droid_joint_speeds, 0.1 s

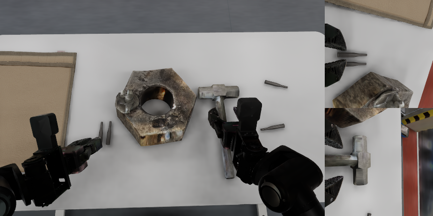R joints -1 -31 19 -113 -49 39 -34, 516 -214 52, 80 2 -60, 2 -100 -1, 54. L joints -13 61 -45 -121 95 15 43, 422 173 49, 60 -24 -76, 0 -95 31, 19. Camera 149 -4 864, 42 -3 -91, -2 -100 2

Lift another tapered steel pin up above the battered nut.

[0.06, -0.13, -0.18, -0.16, -0.18, 0.13, -0.02, 0.41, 0.02, 0.17, 0.09, -0.18, 0.17, -0.01, 0.06, 0.81]
